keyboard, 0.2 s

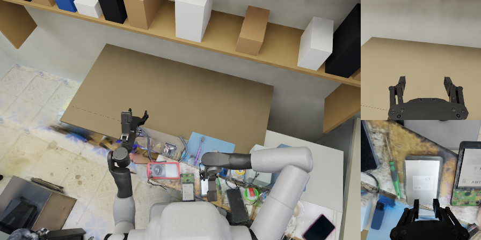R 140 1185 229, 0 100 -6, -100 0 -8, 27. L -207 983 514, 13 24 96, 99 0 -14, 72. Camera 1245, 0 90 43, 100 0 0

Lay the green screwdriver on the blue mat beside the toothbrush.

R> d19 f2 s21 q3
